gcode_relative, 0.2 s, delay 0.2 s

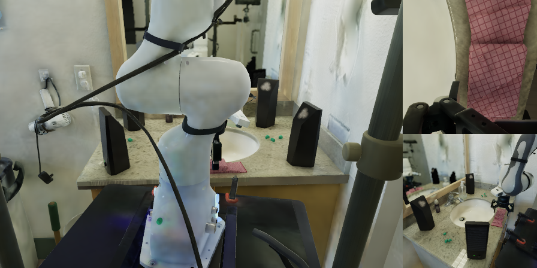R 320 -26 30, 1 0 -100, -96 -29 -1, 87. Camera -564 -122 526, 90 14 -40, 15 -99 0

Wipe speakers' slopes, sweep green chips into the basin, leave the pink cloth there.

G91 G1 X-0.2 Y0.3 Z0.3
